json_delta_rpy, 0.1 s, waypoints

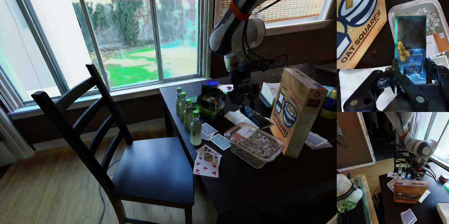R 475 -121 139, -49 3 -87, 7 100 0, 50. Camera 95 396 514, 78 -33 -53, -44 -89 -8

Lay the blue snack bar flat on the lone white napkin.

{"arm": {"position": {"x": 54.2, "y": -57.2, "z": -9.1}, "rotation": {"roll": 0.4, "pitch": 2.3, "yaw": -16.4}, "grip": 0.34}}
